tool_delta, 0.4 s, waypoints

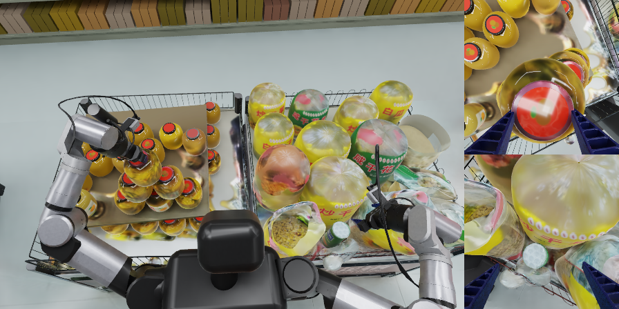R 470 1004 360, -28 84 47, 85 -1 53, 103. L -367 855 521, 11 94 31, 94 1 -35, 68. Camera 1408, -2 85 53, 100 2 0

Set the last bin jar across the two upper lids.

L497500506499501500461
